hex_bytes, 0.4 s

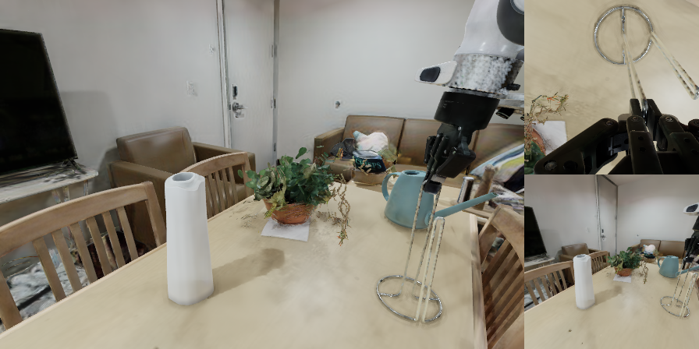R 313 188 435, -14 99 3, -25 0 -97, 6. Camera 458, 0 35 94, 100 0 0

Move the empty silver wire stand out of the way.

8068007F97F4814800FEC
